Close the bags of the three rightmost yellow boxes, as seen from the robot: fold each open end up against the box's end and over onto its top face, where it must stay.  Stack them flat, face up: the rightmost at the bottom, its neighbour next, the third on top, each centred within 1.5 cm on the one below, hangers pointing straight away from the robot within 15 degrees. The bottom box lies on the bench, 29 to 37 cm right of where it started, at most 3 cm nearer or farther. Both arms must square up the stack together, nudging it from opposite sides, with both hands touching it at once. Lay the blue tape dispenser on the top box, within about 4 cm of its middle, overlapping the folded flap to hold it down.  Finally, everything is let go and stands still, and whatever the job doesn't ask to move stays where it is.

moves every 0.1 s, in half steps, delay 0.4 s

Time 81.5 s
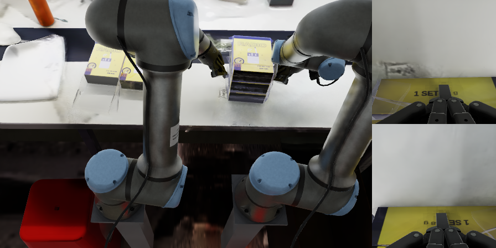C559 R577744450443582507489500401000 L538743454557582494512499599000

R496502497 L503508496
R497502499 L503506496
R497500499 L503506496
R497500499 L503506496
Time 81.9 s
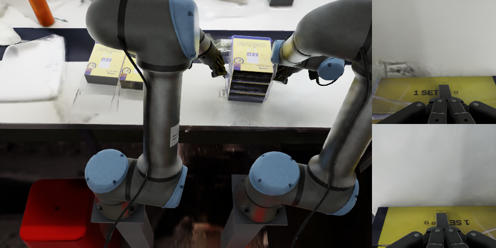C559 R576744450443582507489501401000 L539743454557582494512499599000

L503506496
L503506496
L503506496
L503506496
L503506496
L503506496
L503506496
R496498500 L503504496
R496496500 L504502495
R496486500 L504492495
R496476500 L504480495
R494478501 L503482498
R495490503 L504490500
R495498503 L504498500
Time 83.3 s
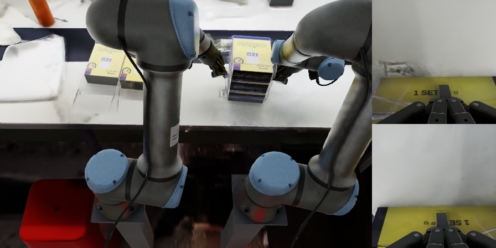C559 R576744450443582507489500401000 L539743454557582494511500599000

R495498503 L503498498
R494498501 L503500498
R494500501 L503500498
R494500501 L503500498
